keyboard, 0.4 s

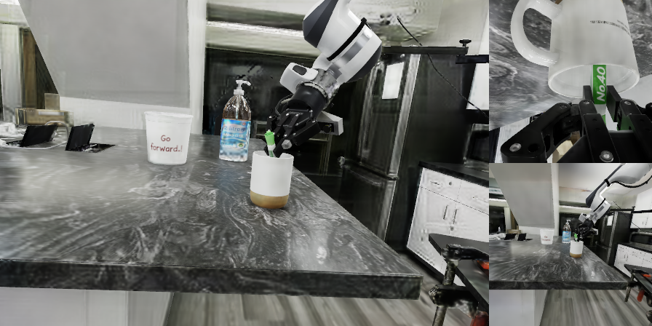R 71 85 624, -50 71 -50, 71 -1 -71, 16. Camera 211, 2 19 98, 100 -9 0

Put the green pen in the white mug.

> z15
